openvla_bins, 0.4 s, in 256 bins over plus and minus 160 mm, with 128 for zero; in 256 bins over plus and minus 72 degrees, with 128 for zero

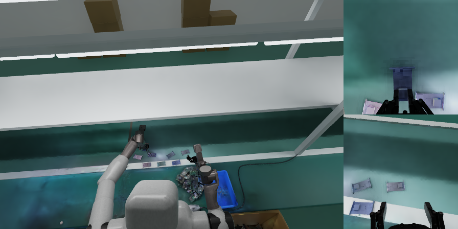R 156 291 1191, -17 -19 97, 97 -19 13, 70. L -217 274 1342, 4 45 89, 100 -3 -3, 15. Camera 1201, -3 -68 -73

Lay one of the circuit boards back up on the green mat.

128 128 128 128 128 128 255 126 131 124 128 133 134 0
